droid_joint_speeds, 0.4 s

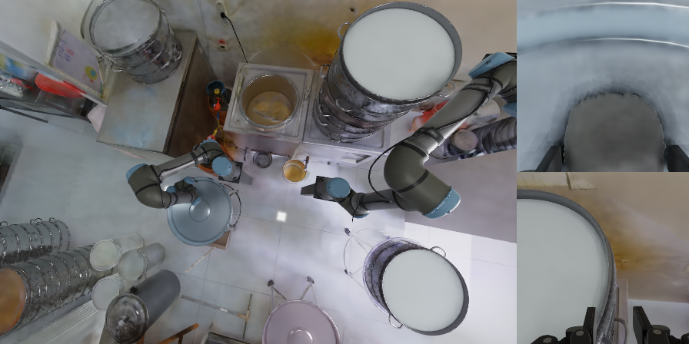R joints -123 -100 -66 -67 117 -30, 564 -733 649, 72 8 -69, 9 -100 -1, 35. L joints 46 -149 -125 4 91 95, -232 746 -172, 0 0 -100, 66 -75 0, 88. Camera -118 -3 1308, 12 12 -99, 19 -98 -10

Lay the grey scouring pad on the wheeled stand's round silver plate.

[0.00, 0.00, 0.00, 0.00, 0.00, 0.00, 0.61, 0.00, 0.10, -0.05, -0.06, 0.00, 0.00, 0.00]
